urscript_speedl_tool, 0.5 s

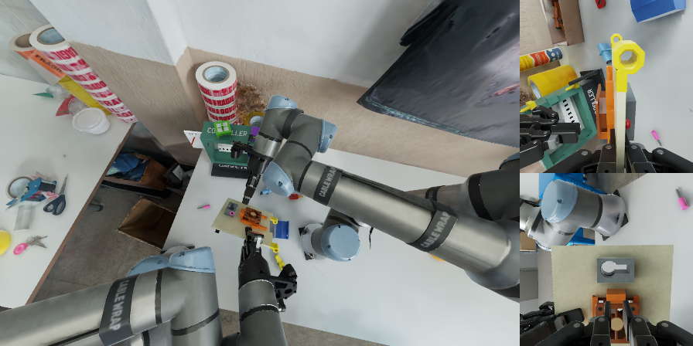R -7 513 115, -29 65 -70, 14 75 65, 16. L 3 517 13, -12 69 71, -30 66 -69, 8. Camera 762, 7 92 38, 100 -7 0

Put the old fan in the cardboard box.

speedl(in_tool([0.008, 0.002, 0.050, -0.01, 0.00, 0.01]), a=5) # right
rq_move(156) # right
speedl(in_tool([0.000, 0.000, 0.000, 0.00, 0.00, 0.00]), a=5) # left
rq_move(255) # left
